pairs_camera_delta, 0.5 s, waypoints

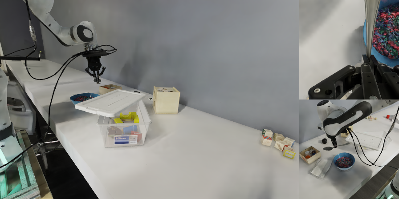R -343 -126 962, 10 96 25, -92 18 -35, 8. Camera 367, 6 -95 -32

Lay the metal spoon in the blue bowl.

position x=-60 y=+37 z=-48 rotation rx=+2.8 ry=+8.4 rz=+2.1 grip=-8
